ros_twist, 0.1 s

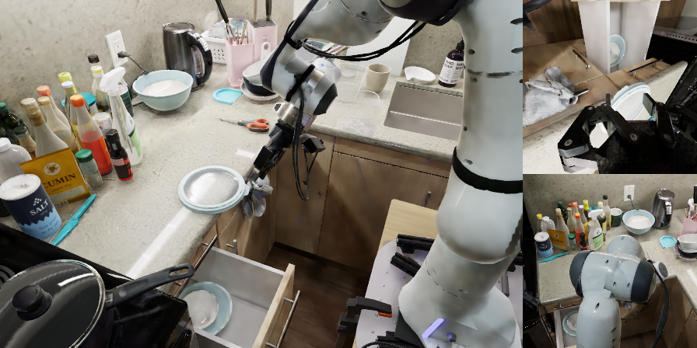R 481 -172 48, 34 51 -79, -2 84 54, 61. Camera 167 482 674, 32 -69 -65, -91 -42 0

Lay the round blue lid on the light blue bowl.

twist: {linear: {x: 0.012, y: 0.007, z: -0.001}, angular: {x: -0.55, y: 0.22, z: 0.41}}
gripper: {position: 0.060}
